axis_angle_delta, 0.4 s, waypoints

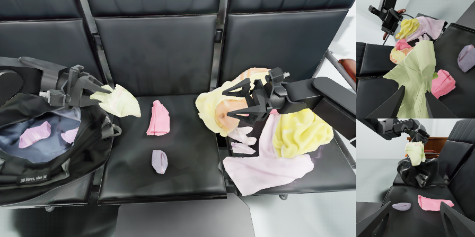R 483 -118 288, -3 100 -9, 100 4 0, 70. L 486 205 315, 0 -90 -44, -59 36 -72, 21. Base. Camera 219 24 647, 51 0 -86, 0 -100 0

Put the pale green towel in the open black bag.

right position: 0.3 -0.5 -0.2; rotation: -0.43 0.27 -0.86 0.8; gripper: 7.2
left position: -0.2 11.7 0.3; rotation: 0.92 0.36 0.12 16.7; gripper: 0.0
base: 0.0 0.0 0.0
